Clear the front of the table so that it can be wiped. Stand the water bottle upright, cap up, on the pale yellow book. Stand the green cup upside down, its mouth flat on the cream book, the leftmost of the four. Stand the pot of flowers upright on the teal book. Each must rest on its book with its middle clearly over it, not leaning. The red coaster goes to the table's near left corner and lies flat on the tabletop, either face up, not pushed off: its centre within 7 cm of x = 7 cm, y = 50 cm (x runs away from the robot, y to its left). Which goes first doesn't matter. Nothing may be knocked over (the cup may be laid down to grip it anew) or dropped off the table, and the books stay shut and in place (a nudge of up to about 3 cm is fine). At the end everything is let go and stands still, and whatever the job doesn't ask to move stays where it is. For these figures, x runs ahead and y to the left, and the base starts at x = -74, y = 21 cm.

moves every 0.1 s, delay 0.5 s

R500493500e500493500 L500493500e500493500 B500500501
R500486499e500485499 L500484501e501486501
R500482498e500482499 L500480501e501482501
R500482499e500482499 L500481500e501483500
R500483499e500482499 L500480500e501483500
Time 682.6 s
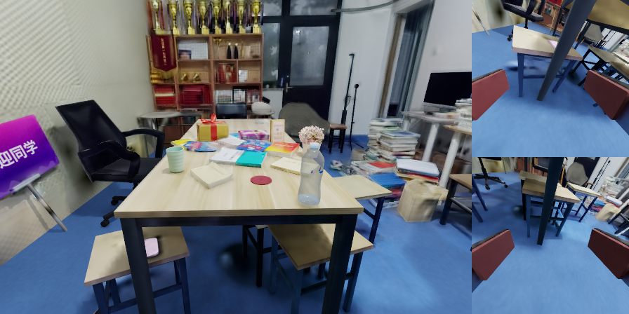C519 R601657335498539592597477512092e624650194 L394652357503536593595470509092e398663220 E500519

R500482499e501482499 L500480500e501482501
R500482499e501482499 L500481500e500482500
R500483499e500482499 L500481500e500482500
R500483499e500482499 L501481501e501482501
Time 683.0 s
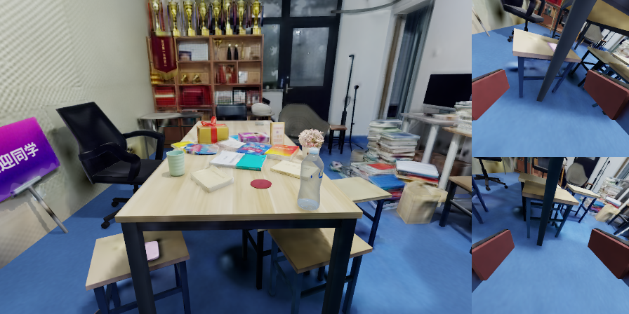C519 R604657336498539592596477512092e628650196 L396651357502536593595470510092e402663220 E500519

R500482499e500482500 L501481501e501482501
R500482499e500482500 L500481500e501482500
R500482499e500482500 L500481500e501482500
R500482499e500482500 L500481500e500482501
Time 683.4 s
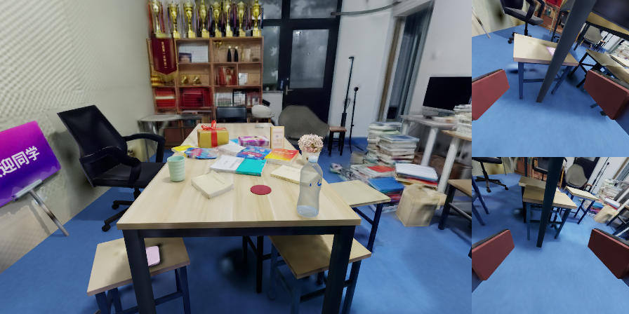C519 R604658334498539592597477512092e627651193 L397652356503536593595470509092e401664219 E500519

R500483499e500482500 L500481501e500482501
R500483499e500482499 L500481501e501482501
R501482499e500482500 L500481500e501482500
R500482499e500482500 L500480500e500482500
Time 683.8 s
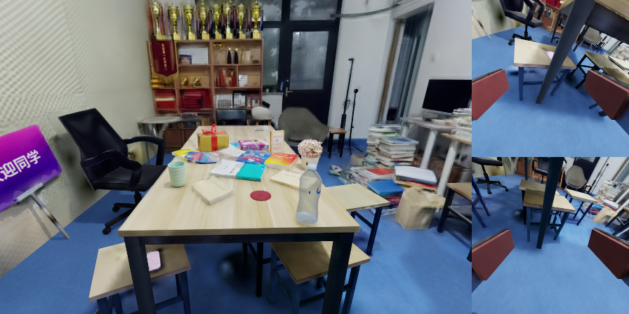C520 R602656335499539592597477511092e625650194 L395651358503536593595470509092e399663220 E500519

R500482500e500482500 L500480500e500482501
R500482500e500482500 L500481500e501482501
R500483499e500482499 L500481501e501483501
R500483499e501482499 L501481501e501483501
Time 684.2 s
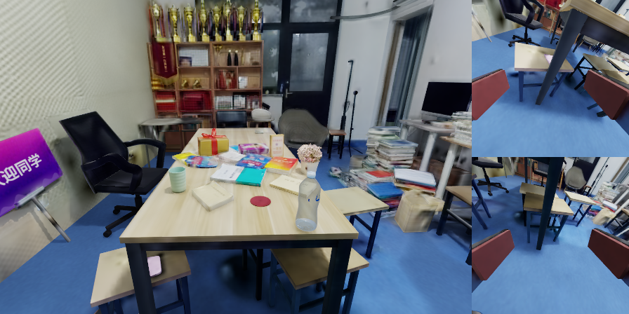C519 R607656335498539592596477512092e631649195 L399650356502536593595470510092e405662219 E500519

R500482499e501482499 L501481500e501482500
R500482499e500482499 L500481500e501482500
R500482499e500482499 L500481501e500482501
R500482499e500482499 L500481501e500482501
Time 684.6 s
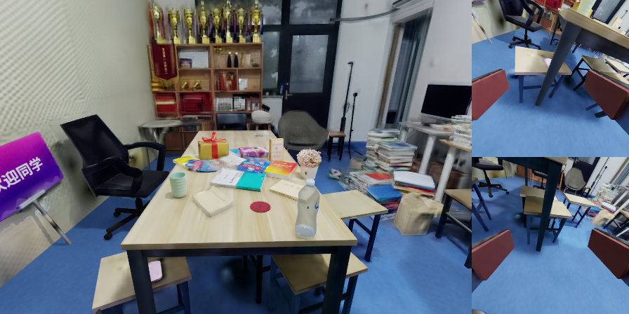C519 R604656335498539592597477512092e627649194 L397650358503536593595470509092e401662220 E500519

R500483499e500482499 L500481500e501482500
R501483499e500482499 L500480500e501482500
R500482499e501482499 L500481500e500483501
R500482499e501482500 L500481500e501482500
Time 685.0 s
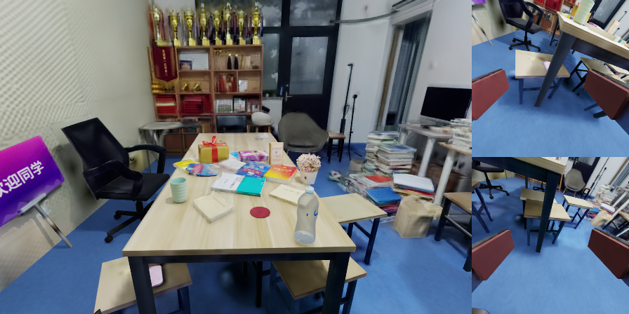C519 R604658336498539592596477512092e627651195 L396653358502536593595470510092e401665220 E500519

R500482499e500482499 L500481500e501482501
R500483499e500482499 L500481501e501482501
R500483499e500482500 L500481501e501482501
R500482499e500482500 L501481500e500482500
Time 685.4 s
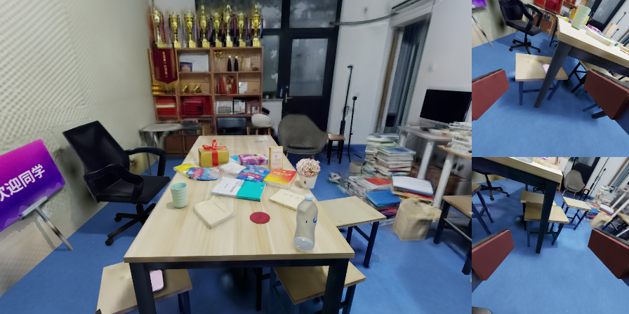C519 R603653336498539592596477512092e627646195 L396648357502536593595470510092e401659220 E500519

R500482499e500482500 L500480500e500482500
R500487499e500487500 L500486500e501487501
R500494499e500494500 L500493501e501494501
Re500497499 L500497501e501497500
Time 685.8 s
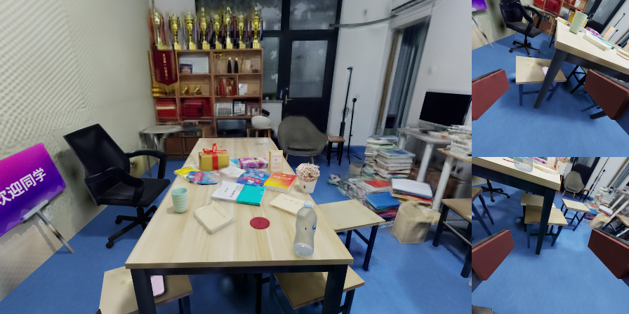C519 R606654332497539592596477513092e631647191 L399649352502536593595470510092e405661215 E500519

Re500497499 L500498500e501497499
Re500497499 Le501497499
Re500497499 L500498500e500497499
L501498500
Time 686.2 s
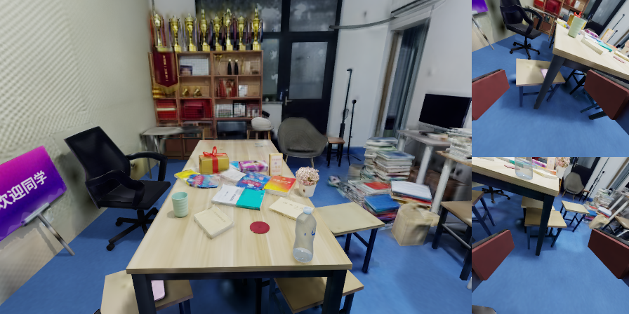C519 R603657336498539592596477512092e627650195 L396652357502537593595470510092e401663220 E500519

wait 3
E500629
E500629
E500585
E500523
hold
hold
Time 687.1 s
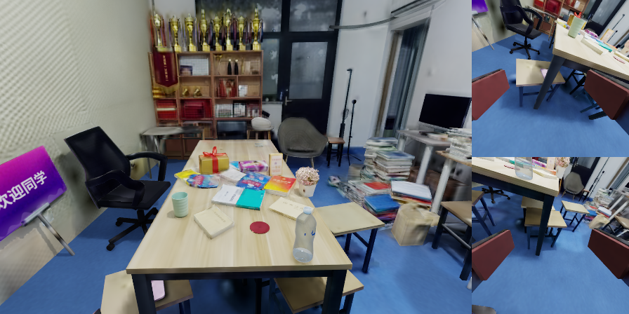C519 R603657336498539592596477512092e627650195 L396651358502536593595470510092e401664220 E500522

R500499507 L503498500499502501500
R499498513501499501500 L506497499498504501500
R498496527502498502500 L513495498495509503500
R498495539503498503500 L520493497493513505500
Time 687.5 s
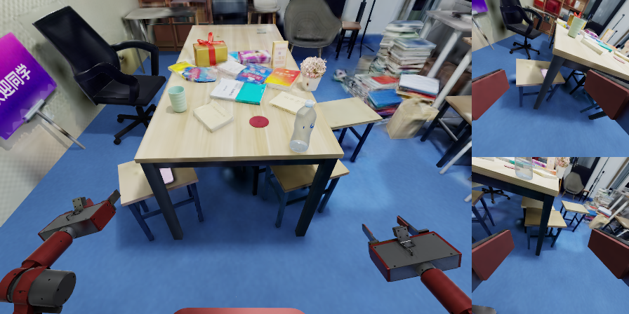C544 R605648332497539592596477513092e630642192 L398642353502536593595470510092e403655216 E500545

R497491552504498504500 L526491495492518506500
R496492559504497505500 L531488494490522508500e441492547
R497489562505496505500 L531487494490522510500
R497490563504496505500 L533486494491523510500
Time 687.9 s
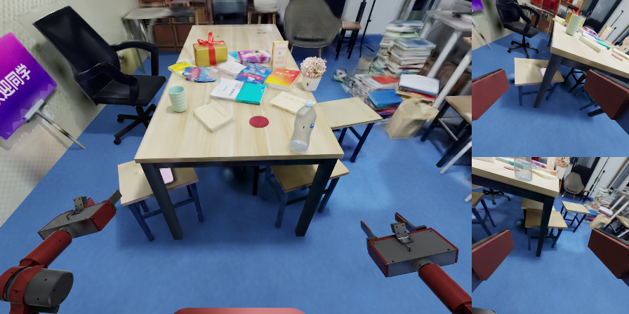C544 R605647336496538592597478513092e630643197 L400642352506539592596471506092e399655218 E500545

R497490562504497505500 L533486495492524510500
R496490562504497506500 L532486494493525511500
R496491561503496506500 L532486494494524511500
R498492561503496505500 L532486495494524511500
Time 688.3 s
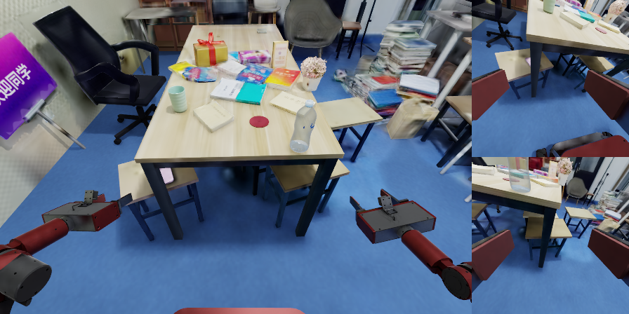C544 R603646358490534594597484516092e632649218 L412638350526553581596480483092e379653235 E500545

R498493559503497505500 L530486495495523511500e487461563
R496491556503497506500 L528487495496522511500
R498492547502497505500 L522489496497518509500
R499493539502498504500 L518490497498514507500
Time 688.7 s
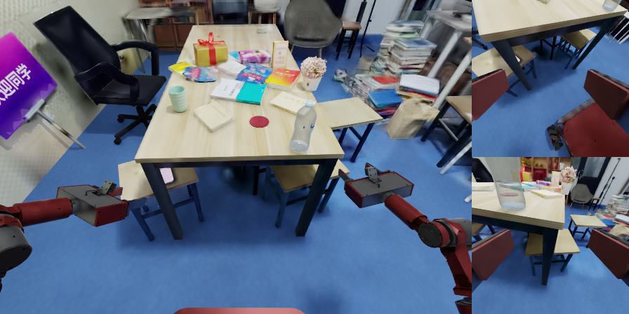C544 R602643385482528594597491521092e635649243 L427633346543567561586490451092e363643262 E500545

R499495524502499502500 L512493499499509504500
R499496515501499501500 L508495499500506502500
R500498507 L503498500
R500498502
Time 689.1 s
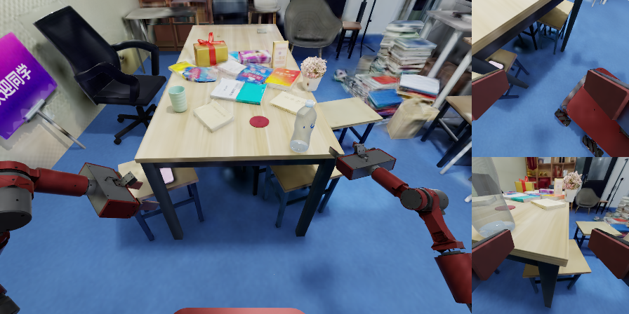C544 R600640409475522594596498526092e638643264 L440628344548579539566498425092e359629287 E500545

hold
hold
B505500500
B510500500
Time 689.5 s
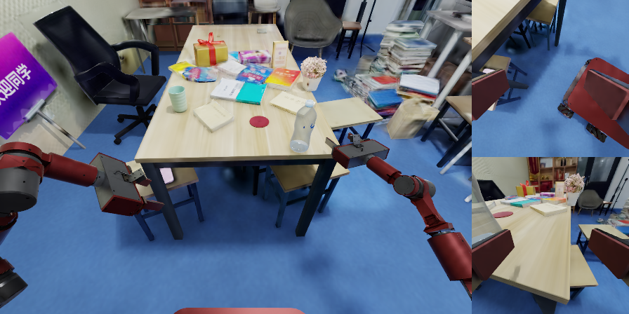C544 R599639418472520594596500528092e640639274 L444626343548582532556500417092e361623296 E500545

B515499500
B518499500
B519498500
B519498500
B519498500
B519498500
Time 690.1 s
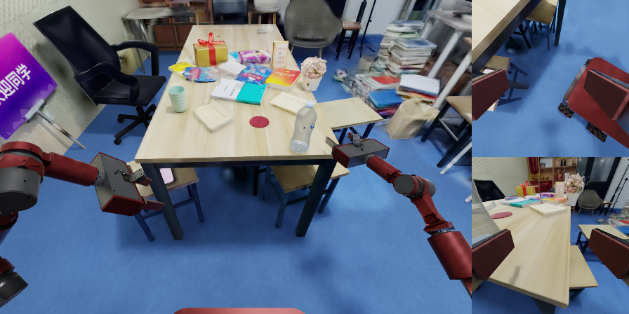C544 R601641422473520594596500528092e641641278 L445628347548582532556500417092e362625300 E500545

B519497500
B519497500
B519497500
B519497500
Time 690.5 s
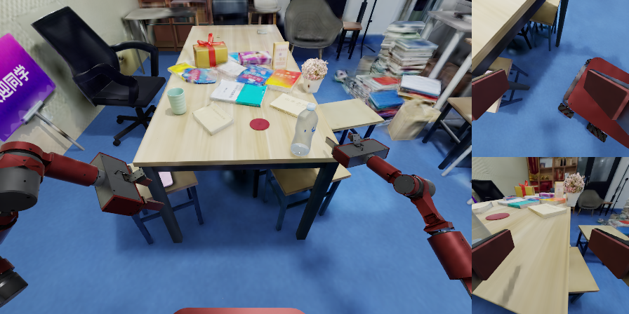C545 R598641421472520594596500528092e638641276 L442628345548582532556500417092e359625297 E500545

B519497500
B519497500
B519498500
B519498500
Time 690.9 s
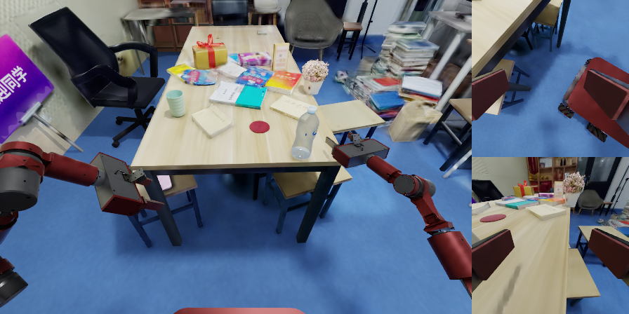C545 R596638419472520594596500528092e636638274 L440626343548582532556500417092e357622296 E500545

B519498500
B519497500
B519497500
B519497500
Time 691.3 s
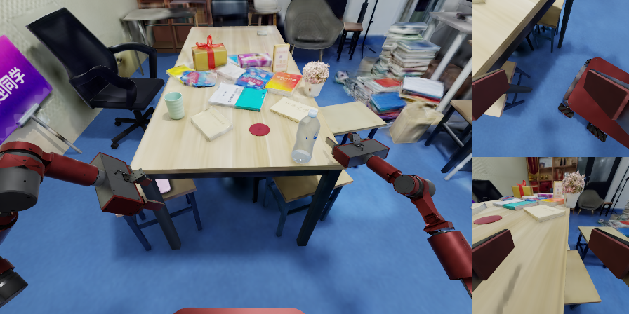C545 R596641418473520594596500528092e635641273 L440629343548582532555500417092e357625296 E500545

B520497500
B520497500
B520497500
B519497500
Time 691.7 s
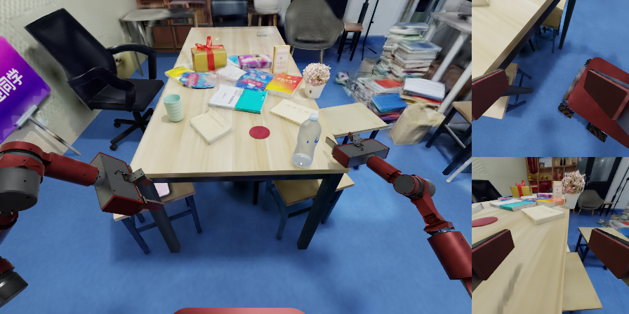C545 R598640418473520594596500528092e638640273 L443628343548582532555500417092e359624296 E500545

B519497500
B519498500
B519498500
B519498500
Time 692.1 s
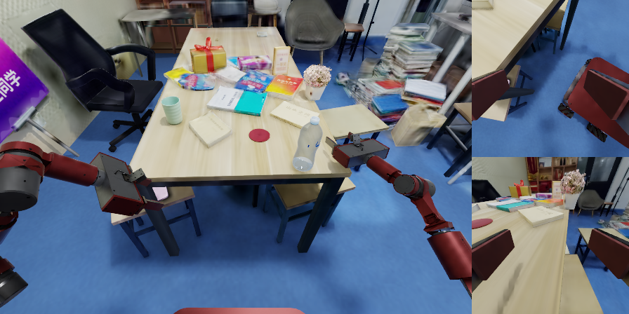C545 R603640421472520594596500528092e643640277 L448627345548582532556500417092e364624298 E500545

B519497500
B519497500
B519497500
B519497500
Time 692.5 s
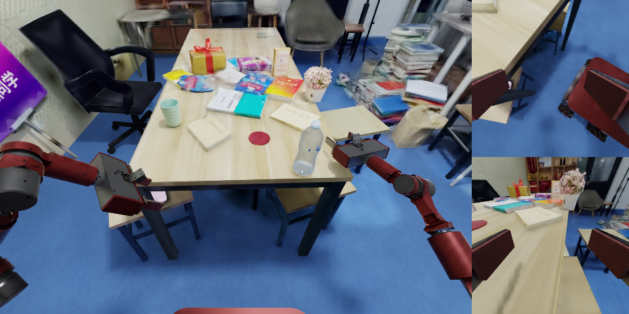C545 R598640419473520594596500528092e638640274 L443628343548582532555500417092e359624296 E500545

B519497500
B519497500
B519497500
B519497500
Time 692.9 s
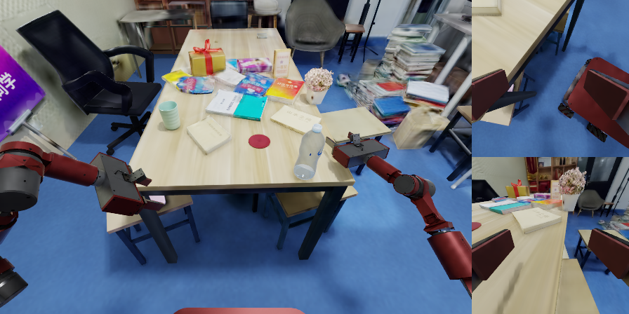C545 R600640420472520594596500528092e641640275 L445628344548582532556500417092e362624296 E500545

B519498500
B519498500
B519498500
B519497500
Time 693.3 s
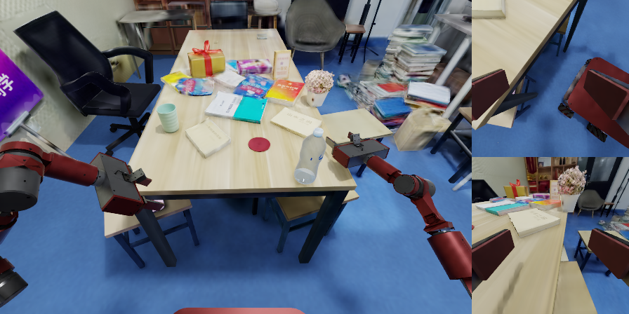C544 R594641418473520594596500528092e633641273 L438629343548582532555500417092e354625296 E500545

B519497500
B520497500
B520497500
B520497500
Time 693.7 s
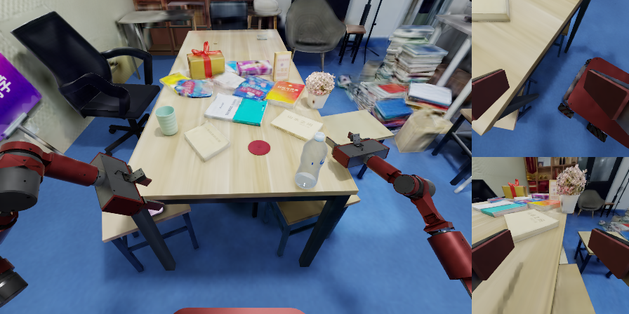C544 R594642419474520594596500527092e633642274 L438629346548582531555500416092e354626299 E500545

B519497500
B519497500
B519497500
B519498500
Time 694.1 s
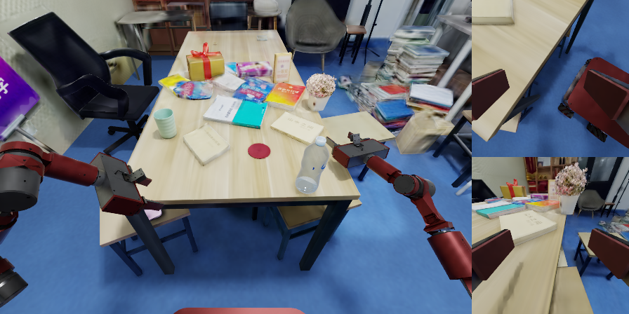C545 R600643420472520594596500528092e640643275 L445631344548582532556500417092e361627296 E500545

B519498500
B519498500
B519497500
B519497500
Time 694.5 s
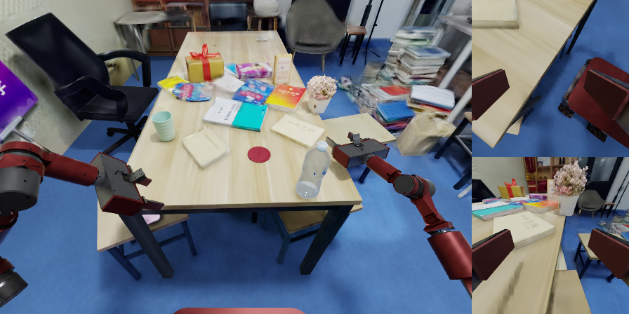C545 R597640419472520594596500529092e638641275 L442628343547582532556500417092e359625295 E500545

B519497500
B519497500
B519497500
B519497500
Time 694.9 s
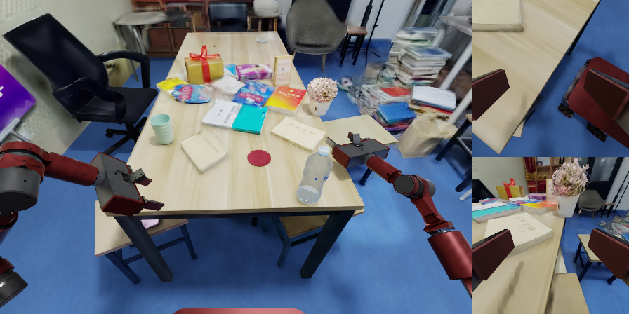C545 R596638417472520594596500528092e637638272 L441625341548582532556500417092e358622293 E500545

B519497500
B519497500
B519498500
B520498500
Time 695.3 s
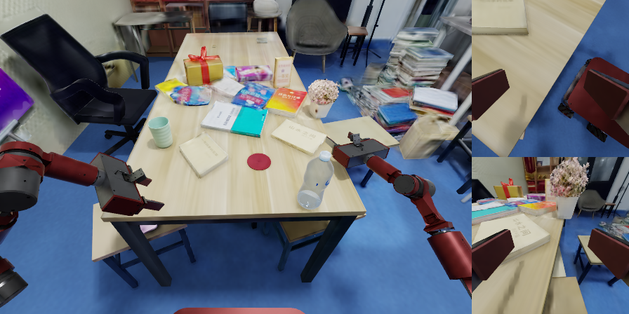C546 R597643419472520594596500528092e637643275 L442631343547582532556500417092e359627295 E500545

B520498500
B520497500
B519497500
B519497500
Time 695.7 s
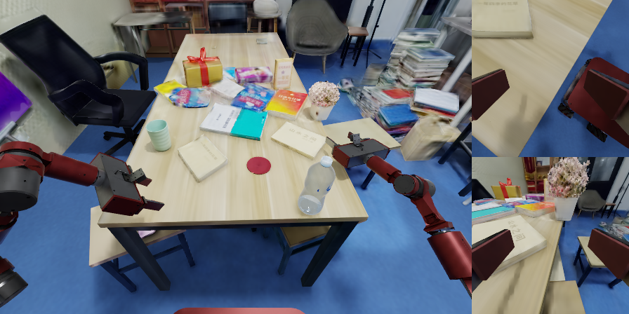C544 R598640421473520594596500528092e638640276 L443628345548582532556500417092e359625298 E500545

B519497500
B519497500
B519497500
B519497500
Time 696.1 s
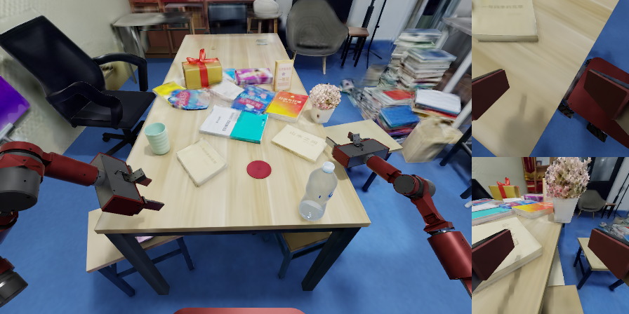C545 R600646421472520594596500529092e641646277 L445634345547582532556500417092e362630297 E500545

B519497500
B519498500
B519498500
B519498500
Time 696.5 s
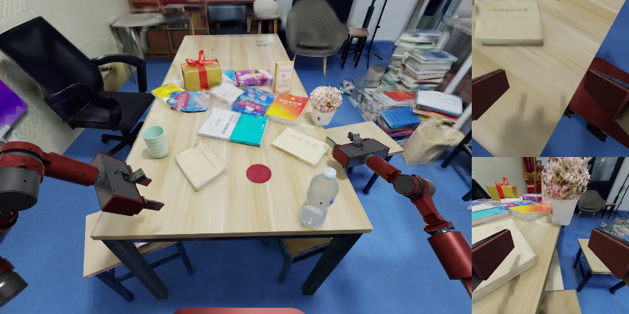C545 R596639422472520594596500529092e637639277 L441627345547582532556500417092e358623297 E500545

B519497500
B519497500
B519497500
B519497500
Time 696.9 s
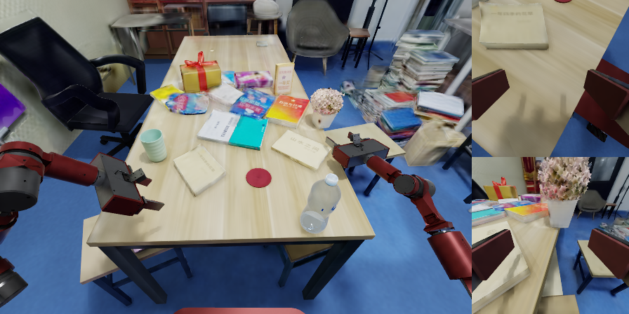C544 R598639421473520594596500528092e638640276 L442627346548582532555500417092e359624299 E500545

B519497500
B519497500
B520497500
B515498500
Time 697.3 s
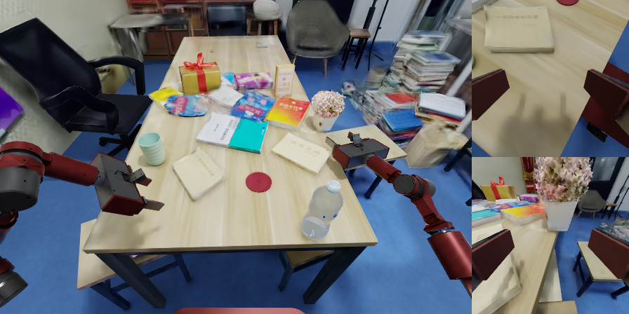C544 R597637422472520594596500529092e638638278 L442625346547582532556500417092e359622298 E500545

B510498500
B505499500
hold
hold
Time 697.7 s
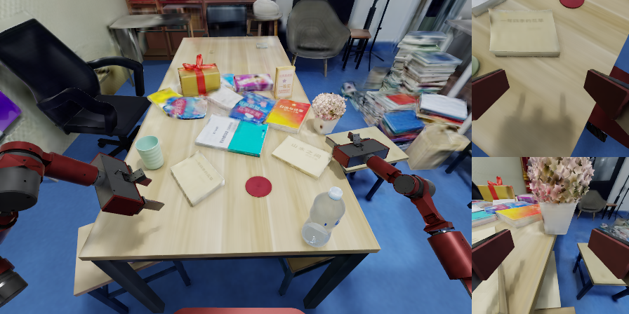C544 R600637421472520594596500528092e641637276 L445625344548582532556500417092e362621297 E500545

hold
R500499505
R500500510
R498501521
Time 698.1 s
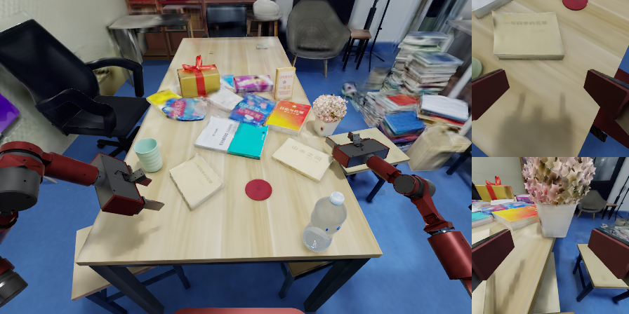C544 R598636423472520594596500529092e639636279 L443624347547582532556500417092e360620299 E500545

R497501530500499501500
R493502533
R491503533
R490504530
R491503528
R494501519
